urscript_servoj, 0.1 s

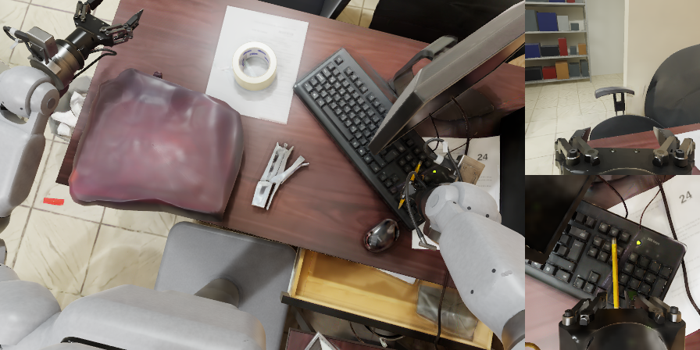R joints -85 -59 11 117 157 -20 5, 392 -402 232, 23 -4 -97, -23 -97 -2, 24. L joints 49 -44 -27 -102 -48 35 6, 651 314 322, 91 -28 -30, -29 -96 1, 88. Camera 213 -100 1135, 16 4 -99, 23 -97 0
servoj([-1.4786, -1.0257, 0.1854, 2.0337, 2.7450, -0.3451, 0.0946]) # right
rq_move(185) # right
servoj([0.8514, -0.7726, -0.4711, -1.7839, -0.8340, 0.6080, 0.1043]) # left
rq_move(0) # left

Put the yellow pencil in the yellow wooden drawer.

servoj([-1.4904, -1.0203, 0.1887, 2.0333, 2.7400, -0.3336, 0.0958]) # right
rq_move(186) # right
